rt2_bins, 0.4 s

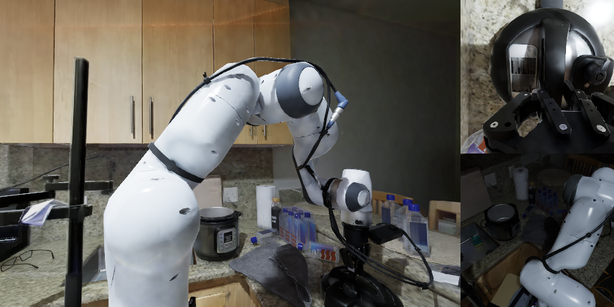R 635 -64 95, -1 0 -100, -98 21 1, 30. Camera -81 -309 480, 61 79 4, 79 -61 -2

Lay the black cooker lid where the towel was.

0 128 128 128 128 128 128 255
